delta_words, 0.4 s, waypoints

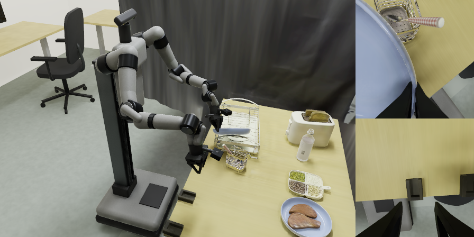R 95 844 857, 19 98 -8, -42 1 -91, 39. L 220 905 1214, 18 84 -52, -81 -17 -56, 3. Base. Camera 1076, 0 56 83, 100 0 0

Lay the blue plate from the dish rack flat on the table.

R right 0 open 1 L left 5 up 9 near 1 tipleft 1 close 3 B500500500
